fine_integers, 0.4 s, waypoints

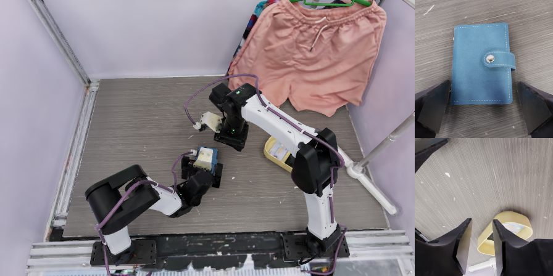R 318 -78 128, 1 9 -100, 97 -25 -1, 29. L 282 41 20, 87 -23 -43, -26 -97 0, 88. Camera -94 29 904, 49 0 -87, -3 -100 -1
31766,-7843,12808,-24357,-18770,-965,2887,28152,4124,2039,25222,-3312,15979,8793

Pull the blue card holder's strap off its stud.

31770,-5617,11532,-24393,-18711,-1056,2765,27870,4290,3263,25259,-3243,16069,9020
